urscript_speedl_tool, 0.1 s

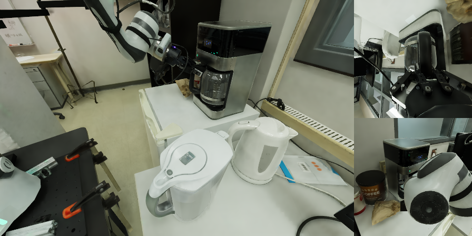R 98 235 641, 86 45 -24, 26 1 97, 30. Camera 414, -1 61 79, 100 2 0

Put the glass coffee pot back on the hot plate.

speedl(in_tool([-0.002, 0.004, 0.001, 0.00, 0.00, 0.00]), a=5)
rq_move(254)
